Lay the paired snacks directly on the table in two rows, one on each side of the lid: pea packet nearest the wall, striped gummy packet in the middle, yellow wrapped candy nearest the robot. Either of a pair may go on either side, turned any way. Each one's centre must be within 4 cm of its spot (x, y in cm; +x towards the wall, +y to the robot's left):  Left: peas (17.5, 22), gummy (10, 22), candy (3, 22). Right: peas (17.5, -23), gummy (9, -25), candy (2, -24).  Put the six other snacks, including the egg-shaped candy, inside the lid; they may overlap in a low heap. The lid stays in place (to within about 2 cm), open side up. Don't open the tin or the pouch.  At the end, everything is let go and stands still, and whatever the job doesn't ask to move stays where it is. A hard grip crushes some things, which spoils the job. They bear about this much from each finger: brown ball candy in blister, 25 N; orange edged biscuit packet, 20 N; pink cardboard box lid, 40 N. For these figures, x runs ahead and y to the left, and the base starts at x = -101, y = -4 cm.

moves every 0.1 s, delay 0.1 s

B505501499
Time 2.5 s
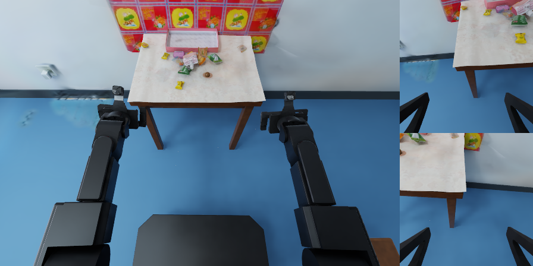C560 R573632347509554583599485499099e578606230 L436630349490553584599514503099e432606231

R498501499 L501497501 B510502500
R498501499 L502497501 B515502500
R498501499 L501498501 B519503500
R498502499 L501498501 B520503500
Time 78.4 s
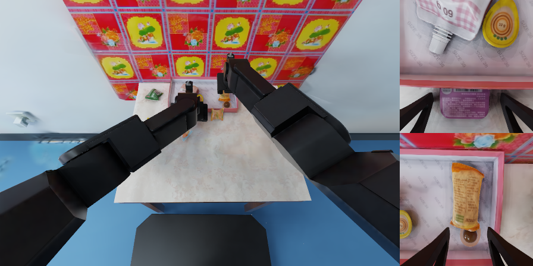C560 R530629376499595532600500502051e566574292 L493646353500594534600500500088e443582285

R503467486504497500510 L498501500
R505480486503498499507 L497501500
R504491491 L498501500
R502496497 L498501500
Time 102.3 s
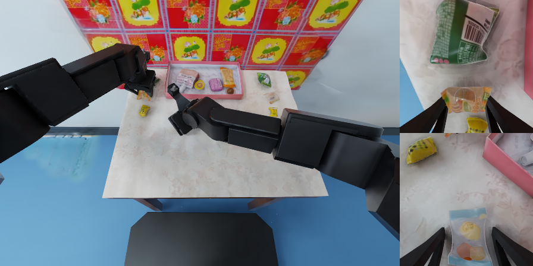C560 R485627338462582543574499568048e575572294 L452626365501600508598500483046e412555298

R500501500500500500460 L501502500500500500511
R500501500500500500464 L499498502
R500501500500500500464 L496495504
R500501500500500500464 L496496504
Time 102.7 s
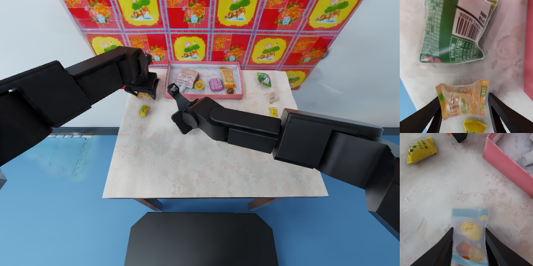C560 R485627338462582543574499568037e575572294 L453628364501600507598500482056e413555298

L496498502
R502491498 L496487502
R503481497 L496477502
R503463496501503501490 L496459502
R508452499502506501490 L491448500
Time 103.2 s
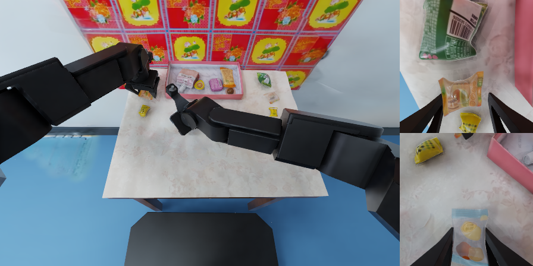C560 R485623335464584541575500566037e575571295 L456621363502600505598499482056e411553298

R513447521504510503490 L481449491503499501516
R519452539505513503490 L475455483502498501516e463468488
R527470557504515501490 L478470480502499500519e468471489
R530485566503515500490e502491506 L478478485503500503511
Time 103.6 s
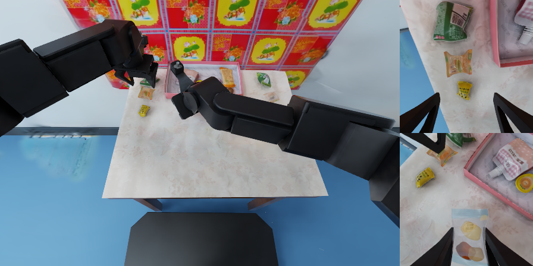C560 R490606345468580550584500554037e577567297 L454605358502600506598499482074e405546297

R534498571501516499490e498494505 L484491490501499501506
R534501571501517500490 L486498495
R528500567501516500490 L485501498e492484499
R528497568501516501490 L484501498e492480500
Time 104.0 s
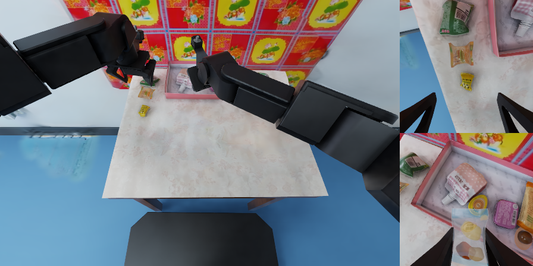C560 R503607370479580557593499536037e575564300 L455603356505600506598496481080e401541297

R525499558501513500490 L479496501501499504500
R525501549500512500490 L485497501
R517501534500509500490 L495501500
R512498525500507500490 Le501487504
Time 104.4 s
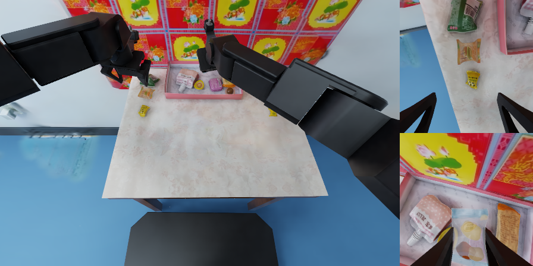C560 R511608388488579560598498522037e569559304 L450602356502600507598499482080e400536297

R506496514 Le501487504
R503494508 L495499501
R501494505 L497501499
R500493504 L500502499
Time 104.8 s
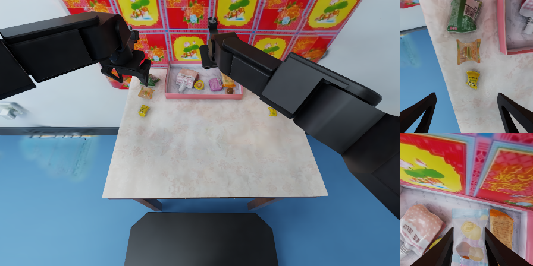C560 R512609390489579560598498520037e567558305 L450602356501600507598500482080e400534297

R500493504 L501502499
R500493504 L502502499
R501494504 L501501499
R500497503
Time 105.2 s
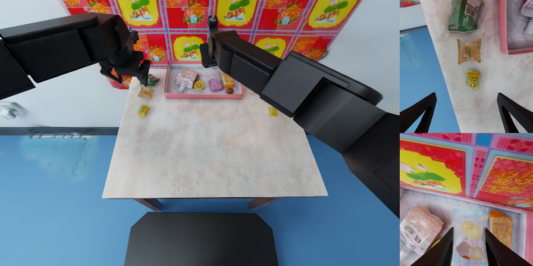C560 R512607391489579561598499520037e567558305 L450602356501600507598500482080e400534297

hold
hold
hold
hold
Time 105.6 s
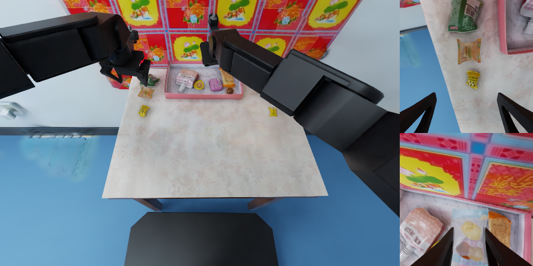C560 R512607391489579561598499520037e566557305 L450602356502600507598500482080e400534297

R499510500
R499519501
R500534501
R501544501
R504548498497501499490
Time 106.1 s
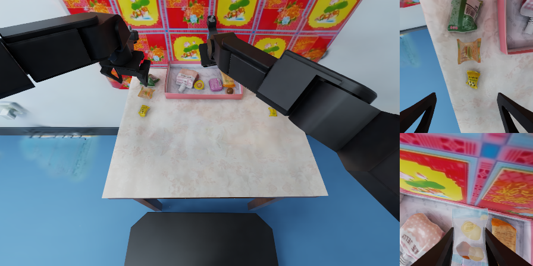C560 R510615394487576563598499521037e562558305 L450602356502600507598500482080e400534297

R505544498496501499490
R506533499497502499490
R505526500498502499490
R503517498
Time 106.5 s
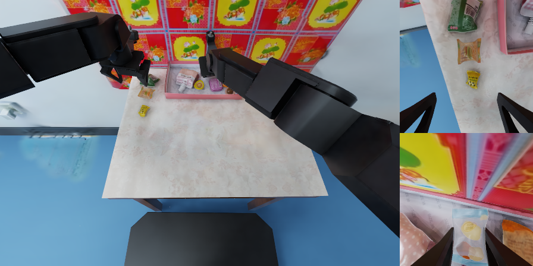C560 R511624395487578562598499521036e557559305 L450602356502600507598500482080e400534297

R504511497
R503507497499501499514
R502506497499501499512
R501506497499500500511
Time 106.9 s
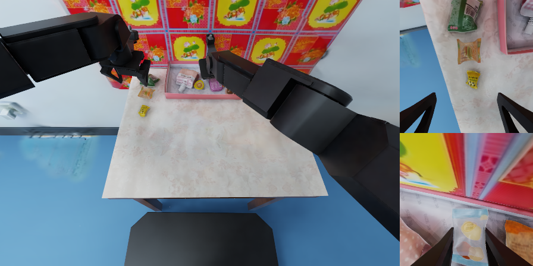C560 R512625395488578562598499520045e556559305 L450602356502600507598500482080e400534297

R500506497
R501506497
R501505497
R501504498
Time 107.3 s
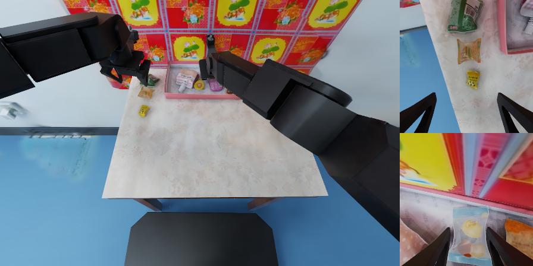C560 R511626395488578561598499520047e556560305 L450602356502600507598500482080e400534297

R501492498
R502481496
R499462494
R501452493
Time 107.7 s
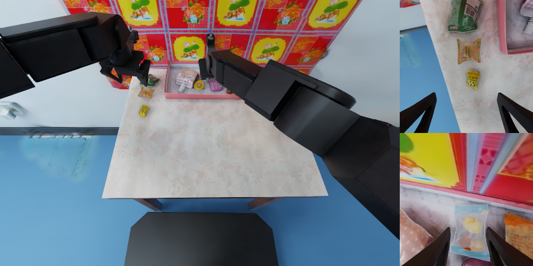C560 R512621392489580559598500518047e560560304 L450602356502600507598500482080e400534297

R499447490504497500517
R497448487504497500517
R497457489504496500526e522499497
R499466492504497500517e516500497
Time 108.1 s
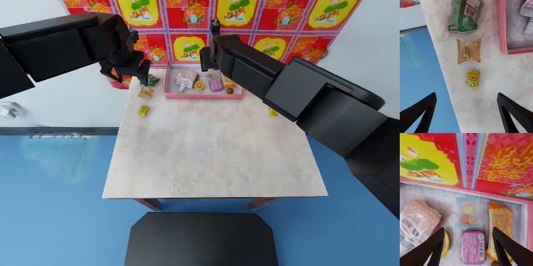C560 R513606386489580559598499520070e570559303 L450602356502600507598500482080e400534297

R499481496503499502510
R501492499
R502498500
R503499500
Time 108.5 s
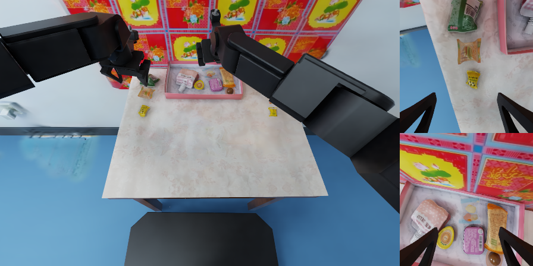C560 R512601385487579560598500520079e572559303 L450602356502600507598500482080e400534297

R503499500
R503500501
hold
hold
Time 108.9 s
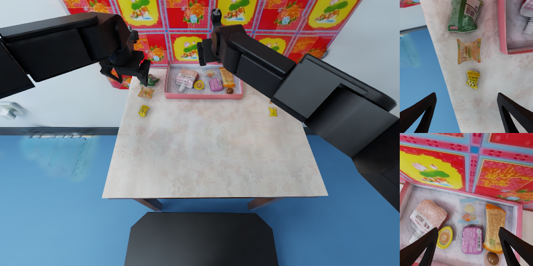C560 R513601385487578561598500520079e573559303 L450602356502600507598500482080e400534297

hold
hold
hold
hold
